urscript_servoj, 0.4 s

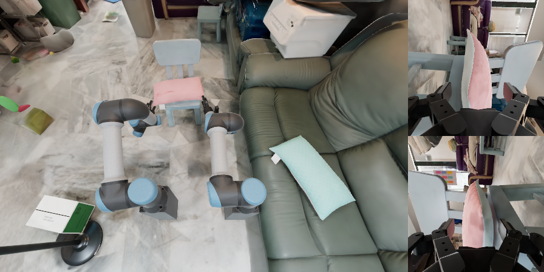R joints -178 5 61 -246 -72 90, 814 -12 333, 94 34 0, 1 -1 -100, 65. L joints -170 -17 83 -70 117 88, 781 403 313, 95 -30 8, -7 3 100, 76. Camera -181 -29 1494, 49 1 -87, 1 -100 0
servoj([-3.1088, 0.0859, 1.0567, -4.2866, -1.2548, 1.5650]) # right
rq_move(61) # right
servoj([-2.9705, -0.2995, 1.4439, -1.2270, 2.0471, 1.5292]) # left
rq_move(26) # left

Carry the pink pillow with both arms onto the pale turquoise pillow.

servoj([-3.1004, 0.1120, 0.9678, -4.2203, -1.2625, 1.5652]) # right
rq_move(60) # right
servoj([-2.9885, -0.2831, 1.3840, -1.1815, 2.0303, 1.5317]) # left
rq_move(25) # left
